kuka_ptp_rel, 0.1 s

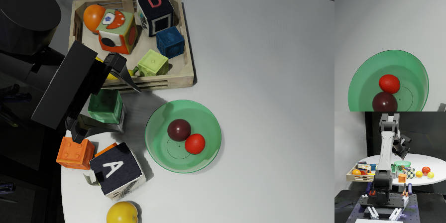R joints -3 125 92 -5 12 35, 581 -47 163, 76 -26 -59, -54 -77 -35, 74. Camera 645 -240 543, 2 43 -90, 100 -7 -1

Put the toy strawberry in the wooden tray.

PTP_REL {A1 0.40, A2 1.24, A3 1.90, A4 -0.66, A5 0.61, A6 0.25}
GRIP(73.9)
